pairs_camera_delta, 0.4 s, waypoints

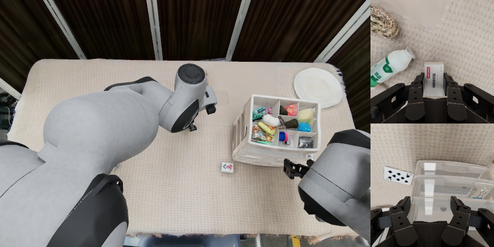R 357 124 713, -2 -21 98, -100 0 -2, 63. L 6 -7 868, -3 36 93, 31 89 -33, 28. Camera 853, 2 -37 -93

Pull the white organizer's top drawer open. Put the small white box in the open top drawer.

R: position x=-4 y=+37 z=-15 rotation rx=-0.4 ry=+0.1 rz=-0.1 grip=-40 | L: position x=+29 y=+22 z=-72 rotation rx=-0.3 ry=-3.8 rz=-11.3 grip=-28
